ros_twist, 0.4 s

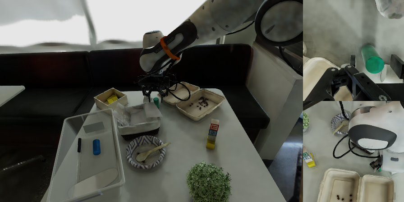R 742 -63 48, 0 0 -100, 86 51 0, 57. Camera 291 481 544, 54 -61 -57, -78 -63 -7

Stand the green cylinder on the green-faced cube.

twist: {linear: {x: -0.001, y: 0.000, z: -0.001}, angular: {x: 0.00, y: 0.00, z: 0.00}}
gripper: {position: 0.057}
